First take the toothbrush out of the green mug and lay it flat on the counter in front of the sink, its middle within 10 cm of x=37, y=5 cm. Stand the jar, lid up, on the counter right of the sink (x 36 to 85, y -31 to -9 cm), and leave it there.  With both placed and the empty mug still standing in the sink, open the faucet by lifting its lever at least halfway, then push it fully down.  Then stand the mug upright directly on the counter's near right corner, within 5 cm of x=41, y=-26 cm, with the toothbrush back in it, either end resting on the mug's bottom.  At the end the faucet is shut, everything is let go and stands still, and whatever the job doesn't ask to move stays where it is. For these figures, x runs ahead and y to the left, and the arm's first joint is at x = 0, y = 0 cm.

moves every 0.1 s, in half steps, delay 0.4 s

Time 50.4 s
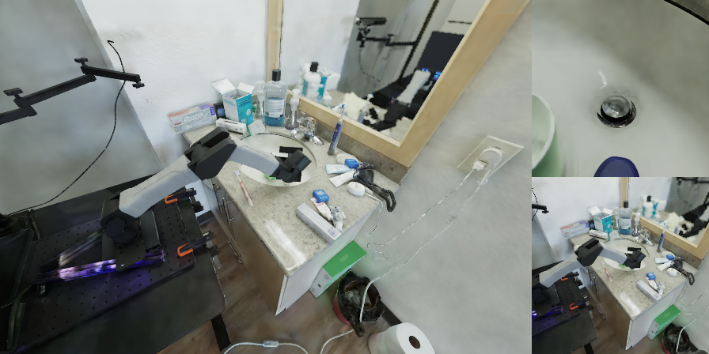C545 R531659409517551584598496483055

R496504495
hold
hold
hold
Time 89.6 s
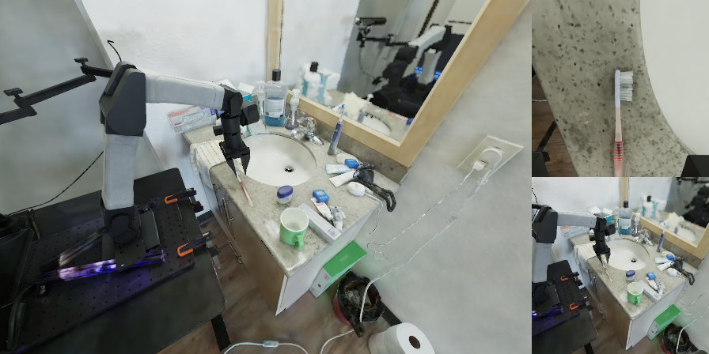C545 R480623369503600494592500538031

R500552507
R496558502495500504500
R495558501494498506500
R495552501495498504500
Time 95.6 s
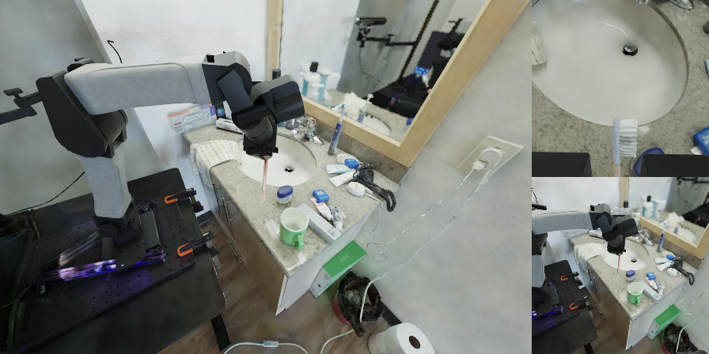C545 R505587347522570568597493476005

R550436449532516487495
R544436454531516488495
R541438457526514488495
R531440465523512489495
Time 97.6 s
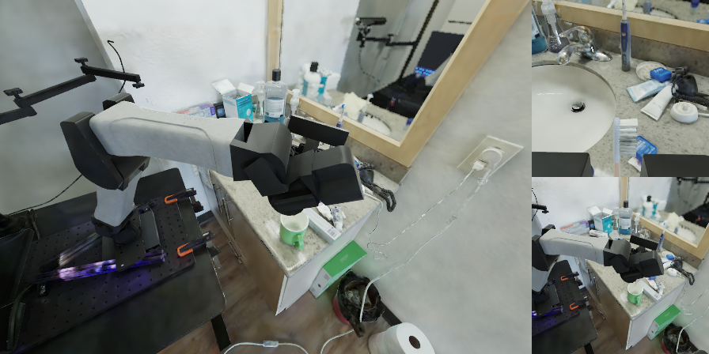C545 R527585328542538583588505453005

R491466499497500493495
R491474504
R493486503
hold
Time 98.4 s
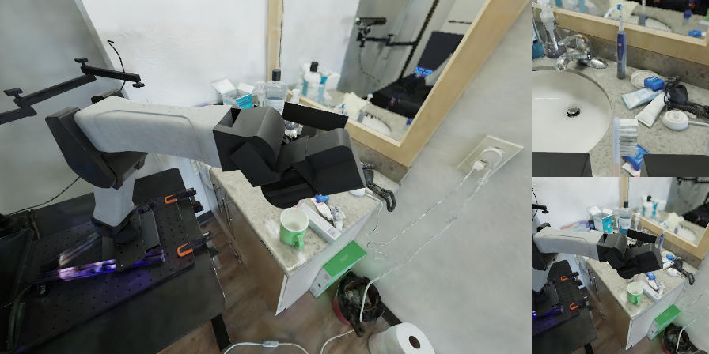C545 R526578326544536582588501452005

R503506499
R503506499
R503506499
R504506498
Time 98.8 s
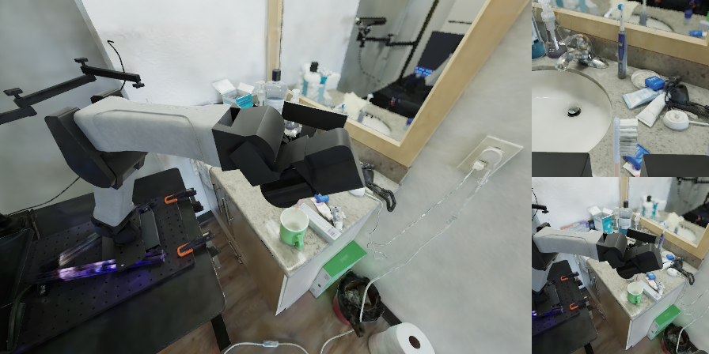C545 R526578326544536582588501452005

R504506498
R509528505
R515550514
R513578510
R509588505
R508552502499502495495
R511534497497502489495
R513524494497502486495
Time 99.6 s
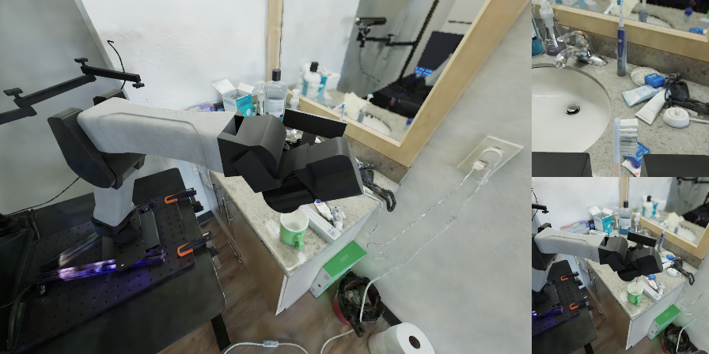C545 R526586327543537582588504452005

R506530494497502489495
R503522495498502492495
R503518495498502492495
R505512496496502491495
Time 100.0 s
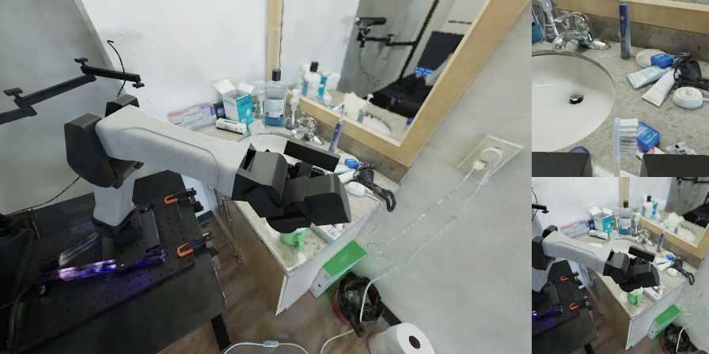C545 R526597327543537583588505452005

R503514495498502492495
R500514496499502495495
R500510496499502495495
R502504497499502495495
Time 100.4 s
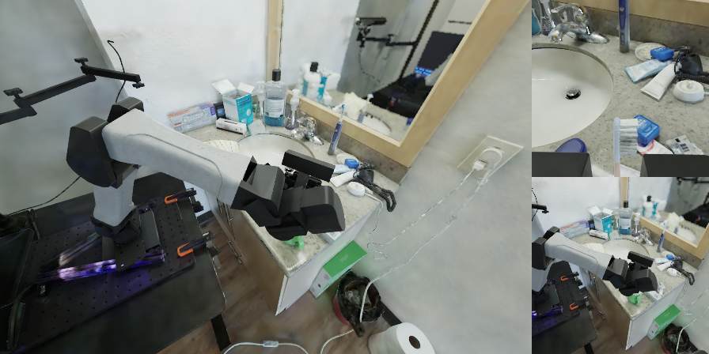C545 R526602327543537582588505452005

R500506496
R500510496
R496516495
R496514495
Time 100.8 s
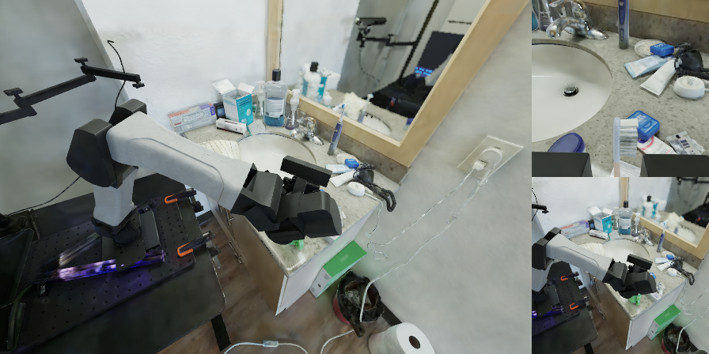C545 R526605327543537582588503452005

R494514494
R495514492
R494514494
R494514494
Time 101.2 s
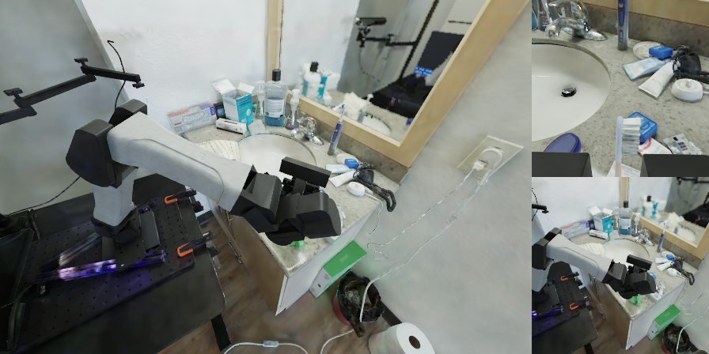C545 R527605327544535583588501453005

R494514494
R495514492
R495514492
R497514493
R497512493
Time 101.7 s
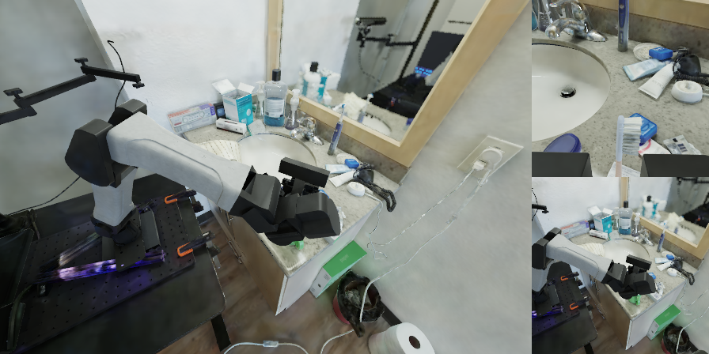C545 R527605327544535583588500453005

R497512493499502506495
R496512495
R498512496
R497512498
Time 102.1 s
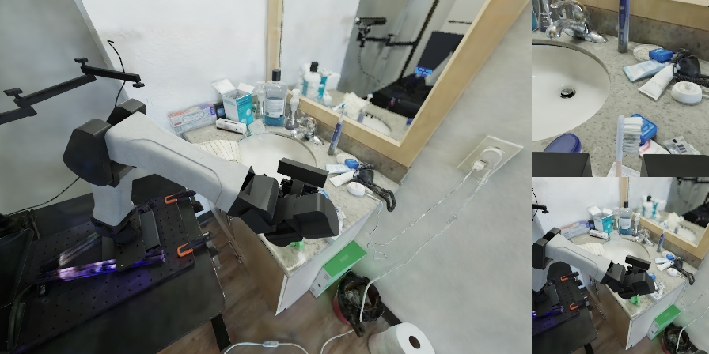C545 R527605327544534583588500453005

R497512498
R497510498
R497510498
R498510499
R500510500
R501508498
R503508499
R503508499
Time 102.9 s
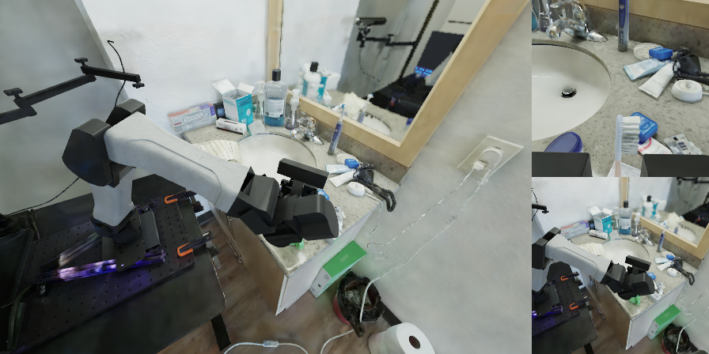C545 R526606327544535583588501453005

R503508499
R502508501
R502508501
R502506501
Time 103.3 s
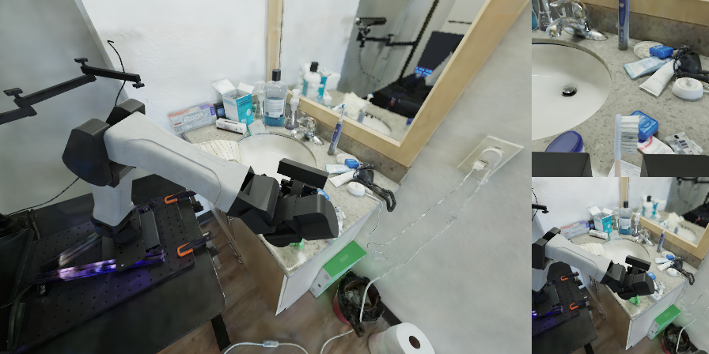C545 R526606327544535583588502452005

R502506501
R502506501
R502504501
hold
R500484504501498494495
R499480506501498494495
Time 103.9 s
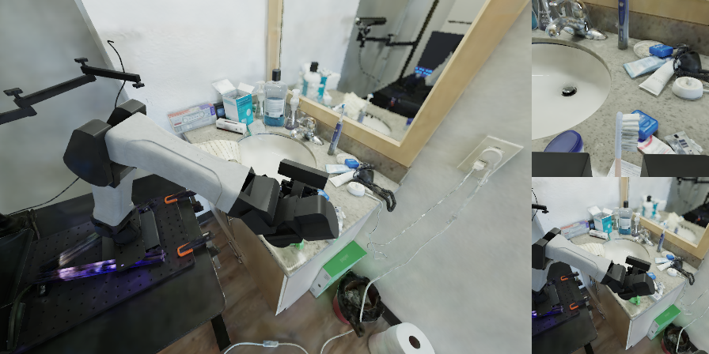C545 R526607326544536582588502452005

R499480506501498494495
R501482503501498494531
R503482499501498494531
R503478499501498494527
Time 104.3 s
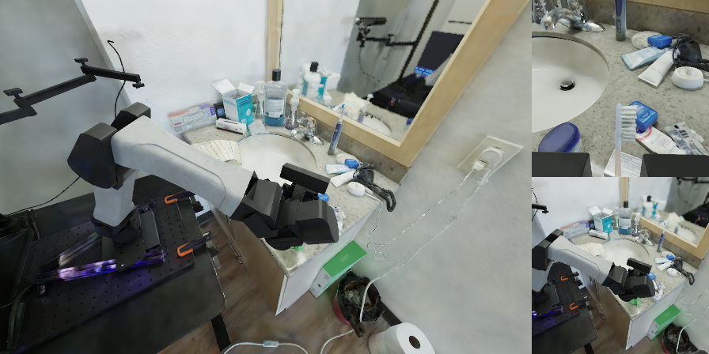C545 R526609326544538581587503451005

R504470500502498492505
R496460484504496490500
R488450467504496490500
R479436447503496488509
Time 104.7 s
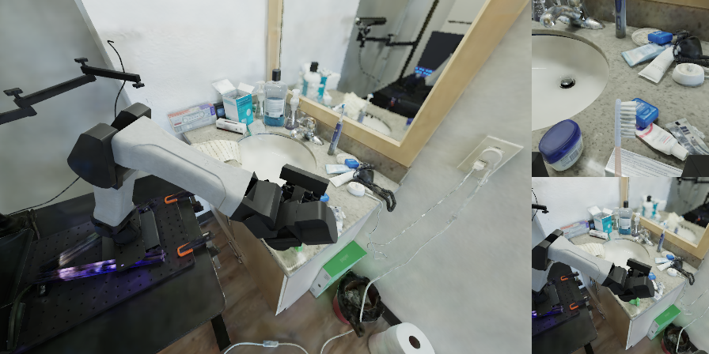C545 R526610326544539581587504451034

R477424441502496485509
R477424453505492484500
R483434478507490485500
R485440491508488486500
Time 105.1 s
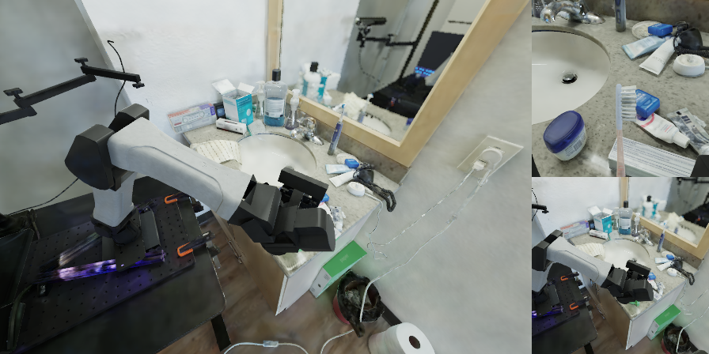C545 R523610320544541580586506449040

R489450495510490487500
R493454493510492487500
R496454491508494486500
R499454490507494485500
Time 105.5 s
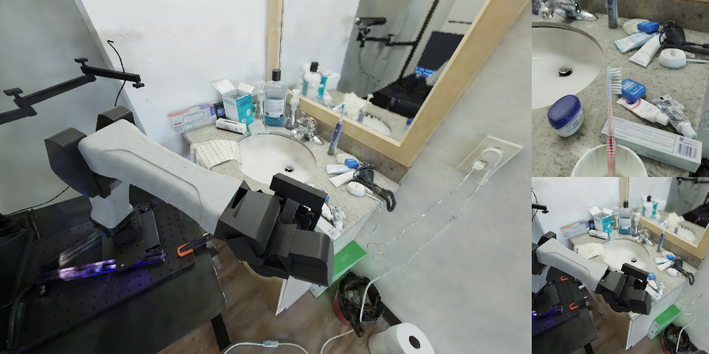C545 R519604311545542579586504448045

R504454493507494485500
R505454496508494484505
R505456496508494484505
R506458494509496485500
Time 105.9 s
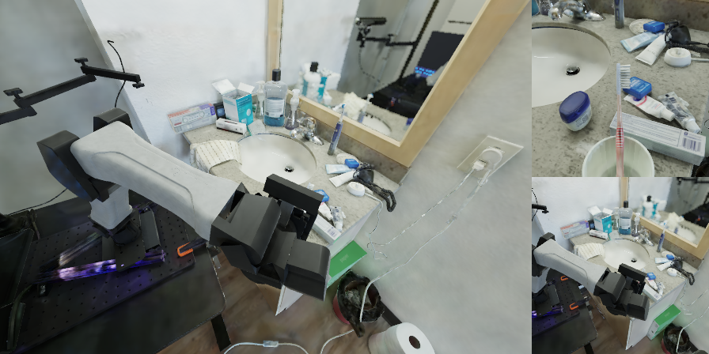C545 R517603309544542580586506450045

R511458497508496484500
R514460504508496484500
R516462508508496484500
R519462507508496484500
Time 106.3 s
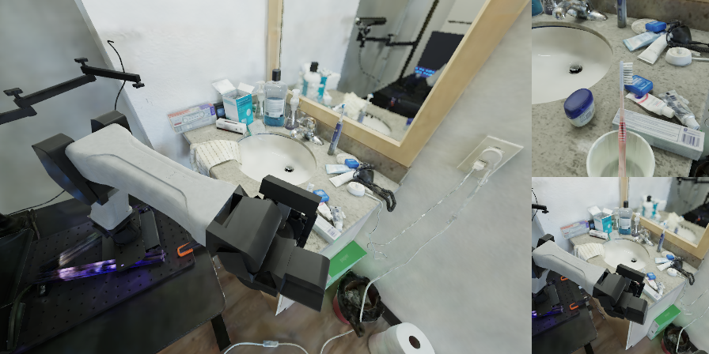C545 R515602307543542580587506451050

R519462507506496483500
R520462505506498483500
R515466507507498485500
R511474505505498489500
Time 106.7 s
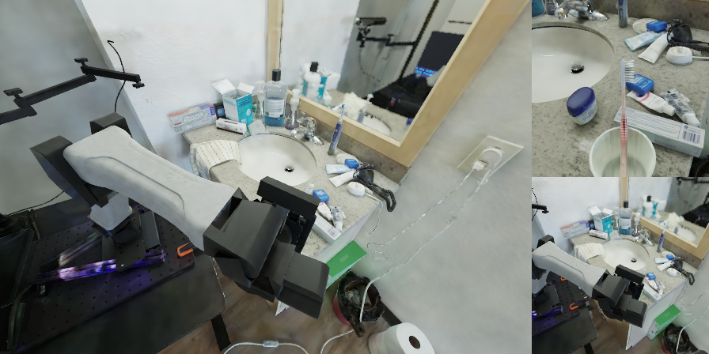C545 R514601306542542580587507451050

R510480504501498491500
R506490501
hold
hold
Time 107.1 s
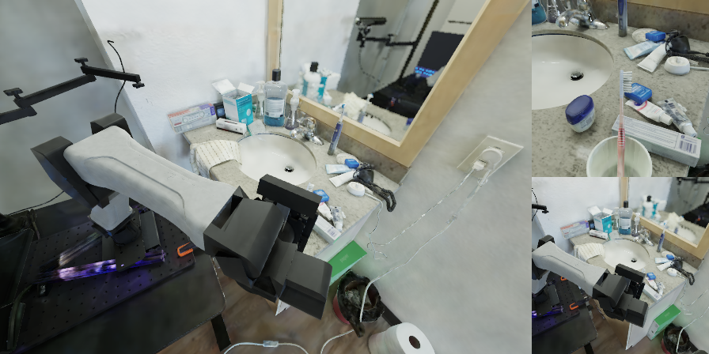C545 R516598307544537582587504452050

hold
hold
hold
hold
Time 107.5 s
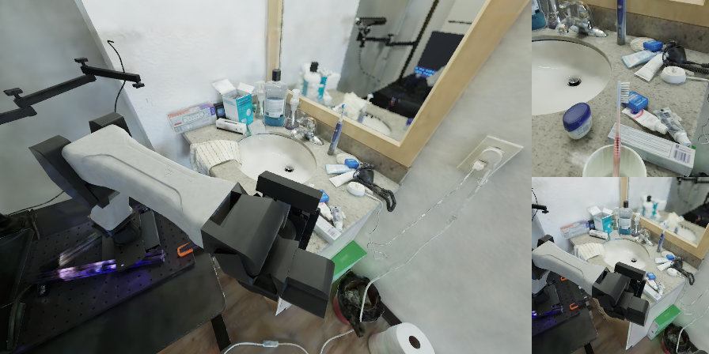C545 R516596307544536582588502452050

hold
hold
hold
hold
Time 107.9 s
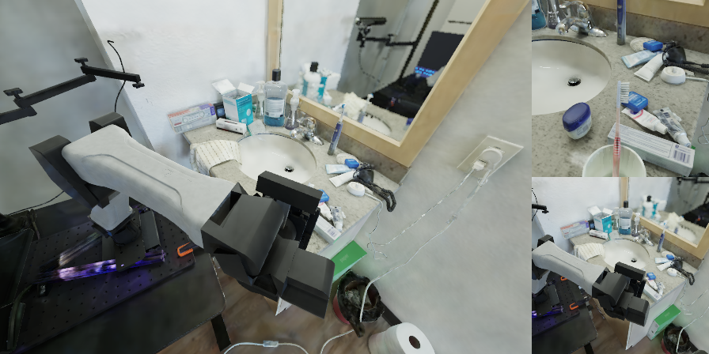C545 R517596307544536582588501452050

hold
hold
hold
hold
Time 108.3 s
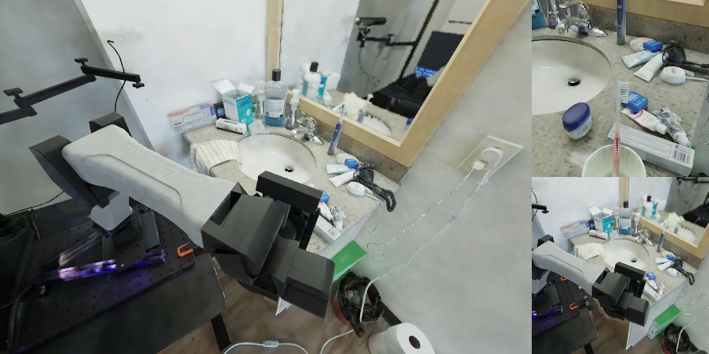C545 R517596307544536582588501452050

done
